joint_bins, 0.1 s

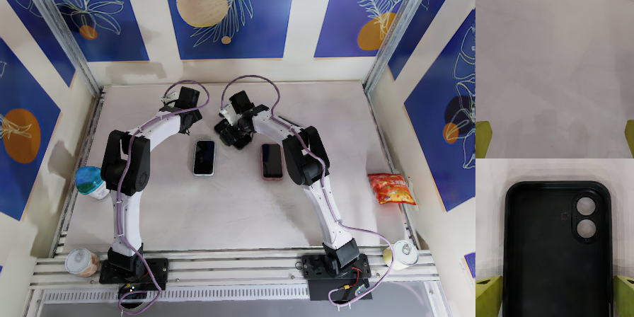R joints 30 141 114 -34 -7 -13, 505 2 15, 36 35 -87, 70 -72 1, 75. L joints -19 124 93 -25 -27 -41, 530 202 79, 62 27 -74, 49 -87 9, 92. Camera -168 -15 952, 51 0 -86, -2 -100 -1

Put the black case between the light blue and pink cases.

129 121 122 131 130 133 165 128 128 128 128 128 128 255
